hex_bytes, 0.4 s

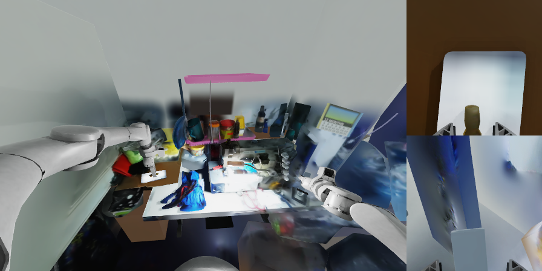R 603 550 469, 45 53 71, 83 5 -56, 54. L -335 626 580, -1 100 5, 36 5 -93, 31. Base. Camera 660, 0 49 87, 100 0 0

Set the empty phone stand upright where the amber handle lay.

95987B7A67F283B7F0B5782C85A69983580381FBBD800800800
